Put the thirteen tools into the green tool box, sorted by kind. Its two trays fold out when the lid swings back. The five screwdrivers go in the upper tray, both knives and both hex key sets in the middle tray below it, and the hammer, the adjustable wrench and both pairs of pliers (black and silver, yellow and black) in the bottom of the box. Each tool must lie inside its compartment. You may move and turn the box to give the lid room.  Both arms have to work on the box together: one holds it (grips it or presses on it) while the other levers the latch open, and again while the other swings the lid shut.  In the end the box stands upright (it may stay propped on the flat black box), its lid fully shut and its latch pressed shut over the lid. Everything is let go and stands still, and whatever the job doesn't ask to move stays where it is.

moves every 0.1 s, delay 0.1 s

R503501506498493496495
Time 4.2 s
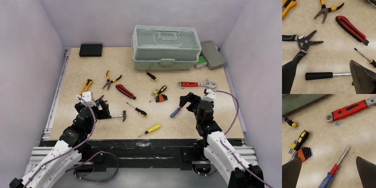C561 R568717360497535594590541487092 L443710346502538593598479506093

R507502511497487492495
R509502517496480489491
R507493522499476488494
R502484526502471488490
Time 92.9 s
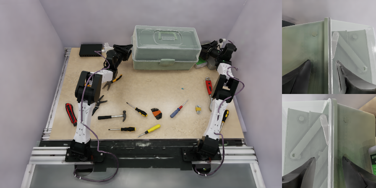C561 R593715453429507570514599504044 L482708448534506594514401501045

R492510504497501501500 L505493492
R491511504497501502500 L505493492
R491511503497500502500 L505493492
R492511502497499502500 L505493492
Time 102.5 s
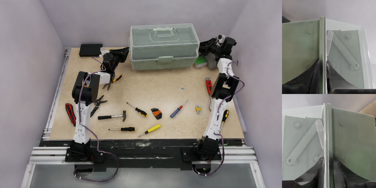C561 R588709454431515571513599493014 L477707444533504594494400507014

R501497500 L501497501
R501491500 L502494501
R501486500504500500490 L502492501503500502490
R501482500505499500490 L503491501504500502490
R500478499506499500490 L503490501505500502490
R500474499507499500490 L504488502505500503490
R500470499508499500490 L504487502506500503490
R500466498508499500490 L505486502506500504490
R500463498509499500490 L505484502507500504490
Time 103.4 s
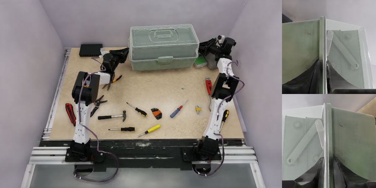C561 R588709454431515571513599492014 L477708444533505594494400508014

R500460498510499500490 L505484502507500504490
R500457497511498500490 L505482502508500504490
R500457497511498499490 L506482502508500505490
R500455496511498499490 L506481502508500505490
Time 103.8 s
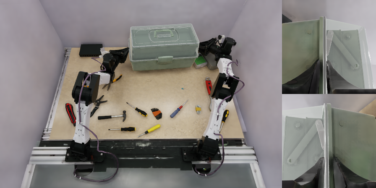C561 R588708454431514571512599492014 L477707444533505594494400507014

R499453496512498499490 L506481503509500505490
R499451496512498499490 L507480503509500506490
R499451496512498498490 L507480503509500505490
R500453495512498498490 L507481503508500505490
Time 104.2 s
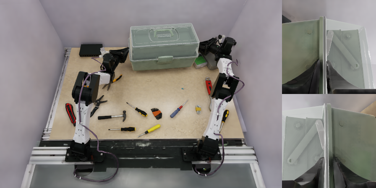C561 R588708455431513571512599493014 L477707444533504594494400506014

R500453495511498498490 L507481503508500505490
R499453495511498498490 L506481503508499505490
R499453495511498498490 L506481503508499505490
R499453495511498498490 L506481503508499504490
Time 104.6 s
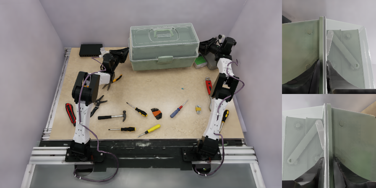C561 R588707455431513571512599493014 L477707444533504594496400506014

R499455495511498498490 L506482502507500503490
R499461495509498499490 L506484502506500502490
R500467495508498499490 L506487501505500502490
R499471495507497500490 L506488501504500502490
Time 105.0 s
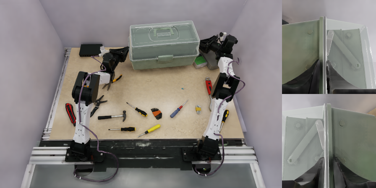C561 R588703455432511572513599497014 L477705445533502595497400503013

R499472495507497500490 L506489501504500501490
R499472495506498500490 L506489501504500501490
R499473495506497499490 L505490501503500501490
R499475495506497499490 L506491501
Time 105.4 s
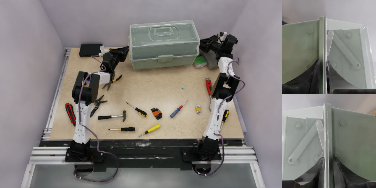C561 R588702455432510572513599498014 L477705445533501595497400501013

R499476495505497499490 L505492501
R499477495505497499490 L505493501
R499477495505497499490 L505493501
R499478495505497499490 L505493500
R499478494505497499490 L505493500
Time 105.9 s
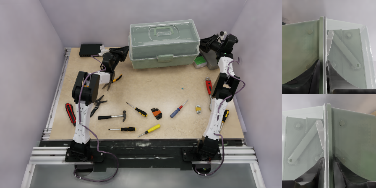C561 R588701455432510572513599498014 L477704445533500595497400501013

R499478494505497499490 L505494500
R499478495505497499490 L505494500
R499478495505497499490 L505494500
R499478494505497499490 L505494500
R499478494505497499490 L505494500
R499478495505497499490 L505494500
R499478495505497499490 L505494500
R499478494505497499490 L505494500
R500500500500500500490 L500500500500500500490
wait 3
R500496499 L501500500
R500493498501499500490 L502500500
R500490497 L503499499
R499488496502498500490 L503499499
R499488496 L503499499
R499485495503498499490 L504499499
R498482494503497499490 L505498499
R498482494503497499490 L505498499
R498482494503497499490 L505498499
R498482494503497499490 L505498499
R499482494503497499490 L505498499
R499482494503497499490 L505498499
R498482494503497499490 L505498499
R498482494503497499490 L505498499
R498482494503497499490 L505498499
R498482494503497499490 L505498499
R499482494503497499490 L505498499
R499482494503497499490 L505498499
R499482494503497499490 L505498499
R498482494503497499490 L505498499
R498482494503497499490 L505498499
R500482491503497499490 L506499500
R501482489503496499490 L507499501
R503482482502496499490 L509499502500502500490
R506483476502497500490 L512499504500504500490
R508485470502497500490 L514500506500505500490
R508487467502496500490 L516501508500506500490
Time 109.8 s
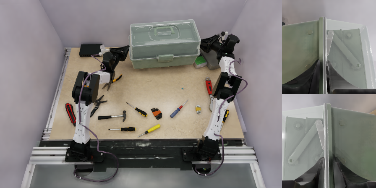C561 R590699451433511573513599497014 L479703445535500594497400501013

R508490467502495500490 L515505509500506500490
R506496466502494500490 L515511510499506500490
R504501465501493500490 L514516509498506500490
R503504463500492500490 L514519510497506500490
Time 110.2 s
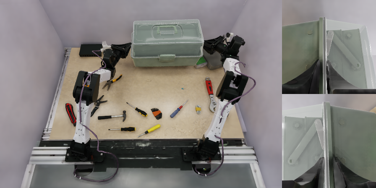C561 R593696445435511575513599497014 L482699447541497591497400498013

R501503463501492500490 L513519510496505500490
R500501462501491500490 L513518510496505500490
R499499462502491500490 L513517510496505500490
R498498462503491500490 L514517510496505500490
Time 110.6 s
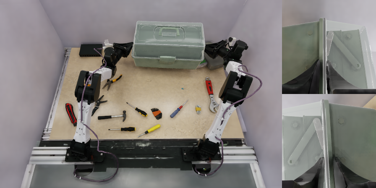C561 R596696438436512576512599494014 L485700449546497589497400498013

R497499462503491500490 L514518509496506500490
R497501462502491500490 L515520509496506500490
R497502462502491500490 L515522508495506500490
R496503463501491500490 L516523508495507500490
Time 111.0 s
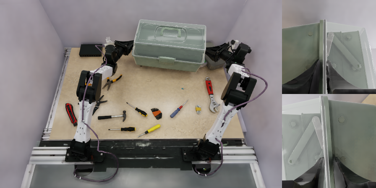C561 R596695430435512575512599494014 L488699452550496587497400497013

R496504463501491500490 L516524507494507500490
R496505463501492501490 L517524506494507500490
R495506463500492501490 L518525506493508500490
R495507463500493502490 L518525505493508500490
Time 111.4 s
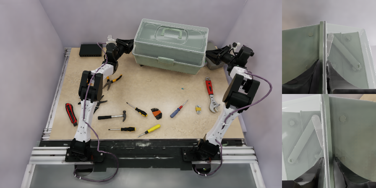C561 R596694423435513575513599495014 L490698455554495584496400496013

R494507465500494501490 L519527506493508500490
R493508466500495502490 L519530505492508500490
R493508468500495502490 L518532505492508499490
R493509470500495502490 L518533504492509499490
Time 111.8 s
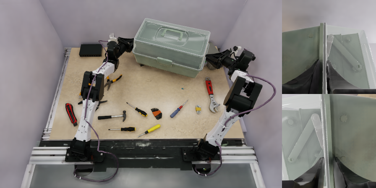C561 R595693416435513575513599495014 L493699458558495581495400496014

R494509475499494502490 L517534501492508499490
R495509479499494502490 L516534500492508499490
R496511485499493502490 L513533497492507499490
R497513488498493502490 L512533496492506499490
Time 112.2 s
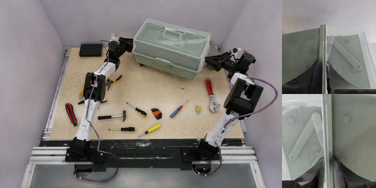C561 R593692412433512573513599496014 L494702460560494580493400498014

R498515490497493502490 L511533495492506499490
R499516493497493502490 L510533495492506499490
R499515495497493502490 L510533495492506498490
R500514497498493502490 L509530495493505498490
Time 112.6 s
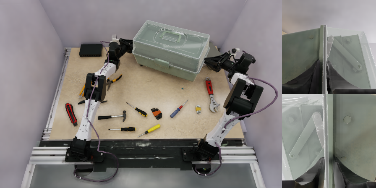C561 R592692410430512570513599496013 L494706460561496579492400501014

R500516499498492502490 L509528496494505498490
R500518500498492502490 L508528496495505499490
R499520500498492502490 L508530496495505499490
R499524500497492503490 L507534496495505499490
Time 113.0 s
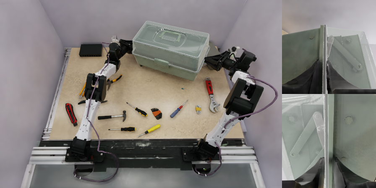C561 R591690410428512568514599497013 L494706460561495579490401501014

R499528500496493503490 L507536496494505499490
R499528500496493503490 L507537496494505499490
R500527499497494503490 L507533495494505500490
R500525498497494503490 L508529495495505500490
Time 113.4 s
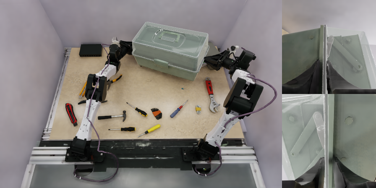C561 R591691411426513567514599496013 L494710460561495579488401503014

R501523498498495504490 L508525494495505501490
R501523498498495503490 L508524494496504501490
R501523498498495504490 L507524495496504501490
R501523498498495503490 L508524494495504501490
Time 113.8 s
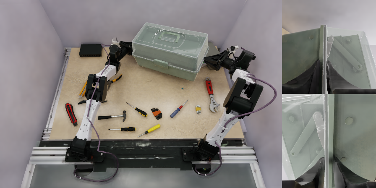C561 R590691411426513566514599497013 L494710460561495579488401503014

R501523498498495503490 L508524494495504501490
R501523498498495503490 L507524495495504501490
R501523498498495503490 L507524495495504501490
R501523498498495503490 L507524495495504501490
R501523498498495503490 L507524495495504501490
R501523498498495503490 L507524495495504501490
R501523498498495503490 L508524494495504501490
R500500500500500500490 L500500500500500500490
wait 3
R502502500 L501502499
R503508500499499501490 L503503498498501500490
R503512500 L505505497498502500490
R503512500 L505505497498502500490
R504515500498498502490 L506506496497503501490
R504518499498498502490 L507507496496503501490
R504521499498497502490 L507508495496504501490
R504523499497497503490 L508509494495504501490
R505526499497496503490 L509510494495505501490
R505529499497496504490 L510510493494505501490
R505529499497496504490 L510510493494505501490
R505529499497496503490 L510510493494505501490
R505528499497496503490 L510510493494505501490
